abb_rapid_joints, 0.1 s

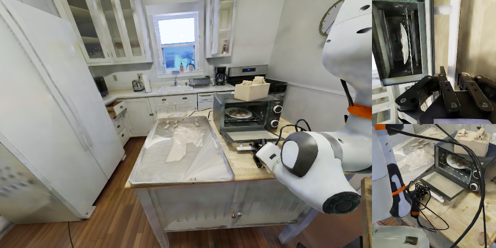R joints 2 26 16 -154 -123 104 86, 457 -38 35, 72 -60 -35, -27 22 -94, 22. Camera 298 483 428, 71 -53 -47, -63 -78 -7
MoveAbsJ [2.1,25.9,15.7,-153.6,-123.0,104.5,85.9], vmax, fine, tool0;
g_MoveTo 21.9;

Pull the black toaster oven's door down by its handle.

MoveAbsJ [2.2,25.5,15.8,-154.0,-122.5,104.1,86.0], vmax, fine, tool0;
g_MoveTo 22.2;
